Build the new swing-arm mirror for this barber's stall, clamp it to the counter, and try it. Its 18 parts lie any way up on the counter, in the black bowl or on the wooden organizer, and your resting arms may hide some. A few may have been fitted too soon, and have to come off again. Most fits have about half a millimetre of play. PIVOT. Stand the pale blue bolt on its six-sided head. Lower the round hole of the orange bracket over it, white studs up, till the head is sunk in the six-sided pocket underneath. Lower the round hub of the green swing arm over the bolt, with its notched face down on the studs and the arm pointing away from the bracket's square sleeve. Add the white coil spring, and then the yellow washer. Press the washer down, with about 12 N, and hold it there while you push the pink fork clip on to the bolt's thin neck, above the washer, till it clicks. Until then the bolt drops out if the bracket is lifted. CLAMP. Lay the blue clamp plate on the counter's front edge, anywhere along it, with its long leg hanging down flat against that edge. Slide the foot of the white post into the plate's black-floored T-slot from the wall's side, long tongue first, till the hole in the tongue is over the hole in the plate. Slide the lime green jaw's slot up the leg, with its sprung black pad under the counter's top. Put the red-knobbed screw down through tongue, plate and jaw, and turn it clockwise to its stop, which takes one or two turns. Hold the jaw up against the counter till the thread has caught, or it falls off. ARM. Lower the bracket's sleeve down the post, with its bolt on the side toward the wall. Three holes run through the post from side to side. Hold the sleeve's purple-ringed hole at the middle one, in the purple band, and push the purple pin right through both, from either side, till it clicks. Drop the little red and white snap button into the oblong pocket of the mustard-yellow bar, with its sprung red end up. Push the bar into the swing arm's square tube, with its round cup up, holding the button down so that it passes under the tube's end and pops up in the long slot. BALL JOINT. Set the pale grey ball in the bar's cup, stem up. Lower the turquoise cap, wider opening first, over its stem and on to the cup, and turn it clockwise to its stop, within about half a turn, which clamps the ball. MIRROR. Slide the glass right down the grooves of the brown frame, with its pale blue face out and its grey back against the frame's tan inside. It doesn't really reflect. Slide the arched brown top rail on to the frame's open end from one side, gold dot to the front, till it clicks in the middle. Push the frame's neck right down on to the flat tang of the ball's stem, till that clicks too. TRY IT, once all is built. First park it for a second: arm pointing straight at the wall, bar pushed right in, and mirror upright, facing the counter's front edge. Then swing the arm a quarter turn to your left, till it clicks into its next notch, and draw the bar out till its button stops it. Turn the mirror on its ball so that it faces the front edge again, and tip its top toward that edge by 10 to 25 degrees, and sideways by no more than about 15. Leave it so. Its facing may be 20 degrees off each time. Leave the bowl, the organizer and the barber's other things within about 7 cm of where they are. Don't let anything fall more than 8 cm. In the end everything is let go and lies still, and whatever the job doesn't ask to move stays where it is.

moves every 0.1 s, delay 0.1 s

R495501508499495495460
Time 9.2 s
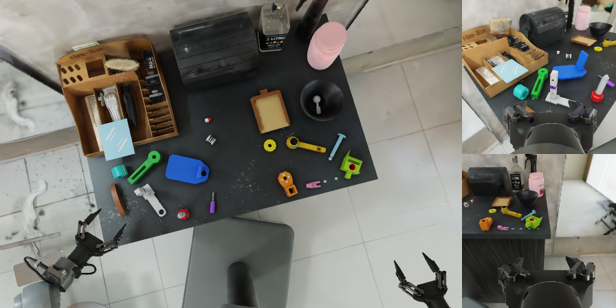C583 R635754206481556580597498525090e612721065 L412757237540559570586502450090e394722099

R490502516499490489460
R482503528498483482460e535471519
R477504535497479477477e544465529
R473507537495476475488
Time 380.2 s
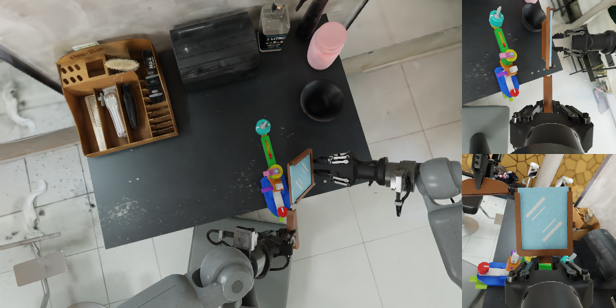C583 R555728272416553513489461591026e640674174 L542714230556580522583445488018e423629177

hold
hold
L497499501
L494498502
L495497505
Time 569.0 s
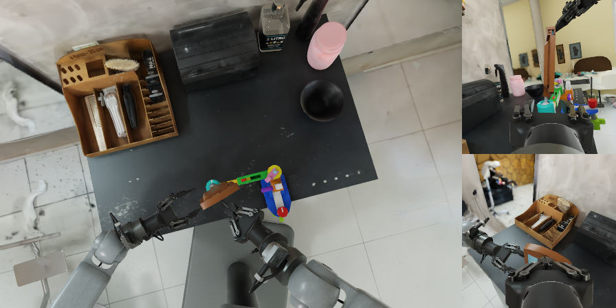C583 R495713249440561552559489580003e613635162 L478751250586504550549515414059e375714139

L493502498
L494501498
L494501498
L494501499
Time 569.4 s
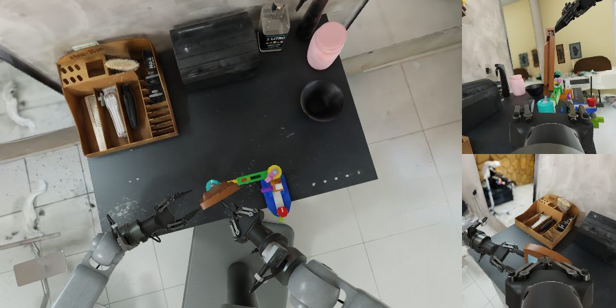C583 R495713249440561552559489580003e613635162 L476751249586504550549515414059e375714137

L494502499
L494501498
L495501498
L495501499
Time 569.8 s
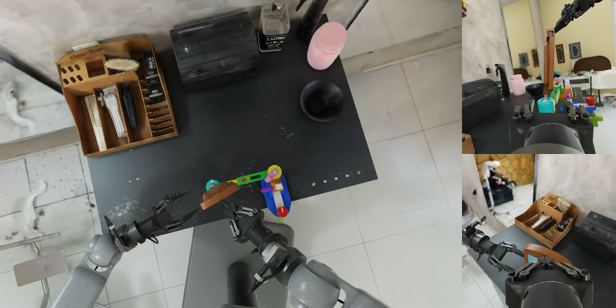C583 R495713249440561552559489580003e613635162 L474751248586504550549515414059e376715135

L495501499
L494500498
L494500498e502505492
L496501499
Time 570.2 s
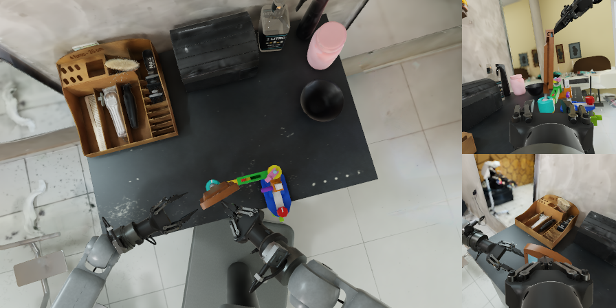C583 R495713249440561552559489580003e613635162 L473751247586504550549515414059e376715133

L498501501
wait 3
R500501500
R500501499
R501501498
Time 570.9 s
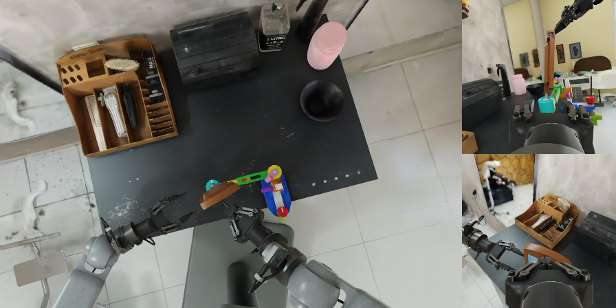C583 R495713249440561552559489580003e613635162 L472751248586504550549515414059e377716132

hold
R501499499
R501500499
R501500499
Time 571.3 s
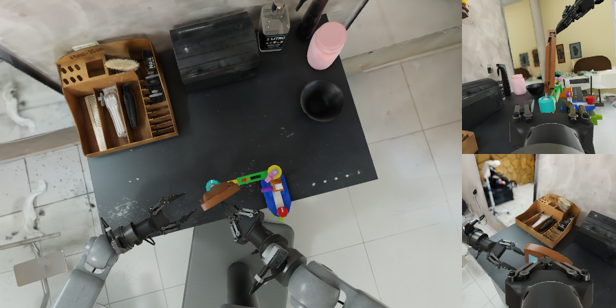C583 R495713248440561552558489580003e614636162 L472751248586504550549515414059e377716132

R501500499
R502500499
hold
hold
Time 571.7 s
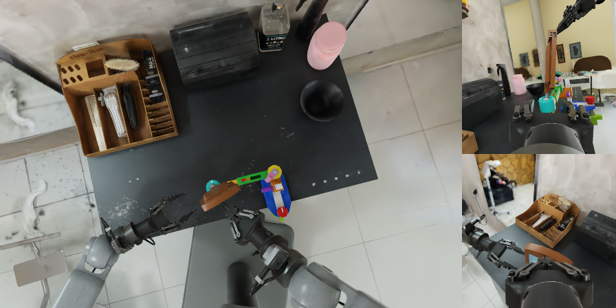C583 R496713248440561552558489580003e614636161 L472751248586504550549515414059e377716132

R501500500
R501500499
hold
hold
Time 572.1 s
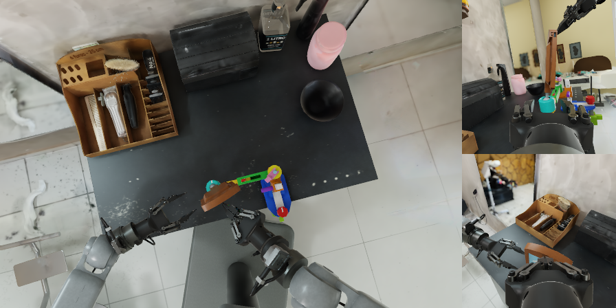C583 R496713247440561552559489580003e614636161 L472751248586504550549515414059e377716132

R501500499
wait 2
R501500499
R501501498
R501501498
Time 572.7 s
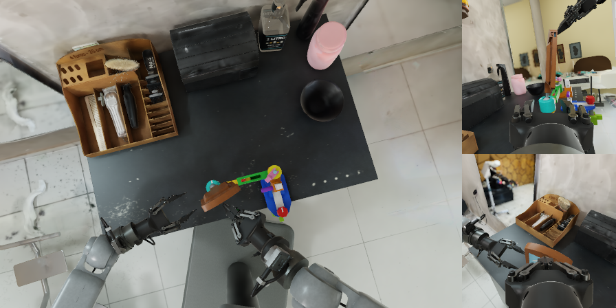C583 R496713247440561552559489580003e615636161 L472751248586504550549515414059e377716132

hold
R501500499
R501500498
hold
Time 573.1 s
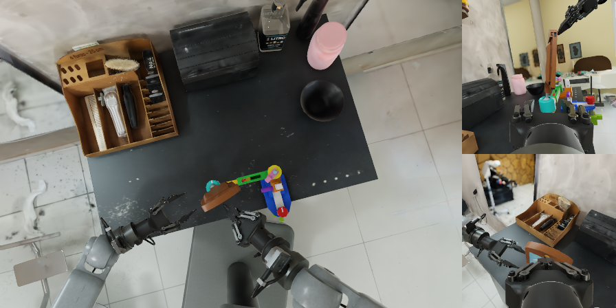C583 R496714246440561552559489580003e615636160 L472751248586504550549515414059e377716132

hold
hold
hold
hold
hold
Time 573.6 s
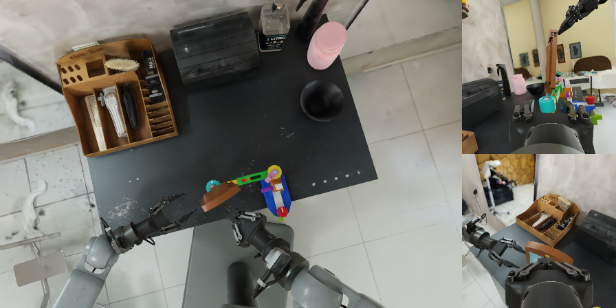C583 R496714246440561552559489580003e615636160 L472751248586504550549515414059e377716132

hold
hold
hold
hold
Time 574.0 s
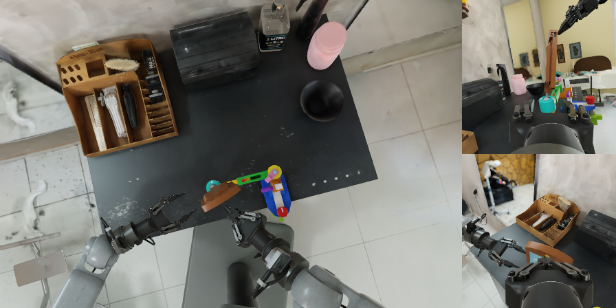C583 R496714246440561552559489580003e615636160 L472751248586504550549515414059e377716132

hold
hold
hold
hold
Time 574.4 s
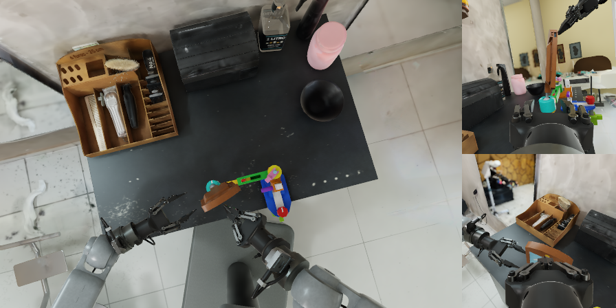C583 R496714246440561552559489580003e615636160 L472751248586504550549515414059e377716132

hold
hold
hold
hold
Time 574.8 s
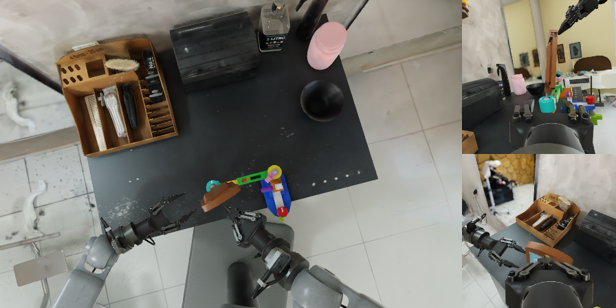C583 R496714246440561552559489580003e615636160 L472751248586504550549515414059e377716132

hold
hold
hold
hold
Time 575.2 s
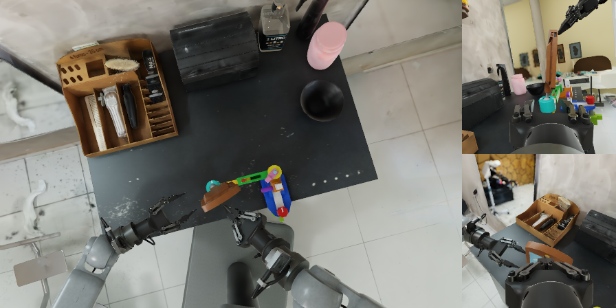C583 R496714246440561552559489580003e615636160 L472751248586504550549515414059e377716132

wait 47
R499500501
R499500503
R498499504
R497499505
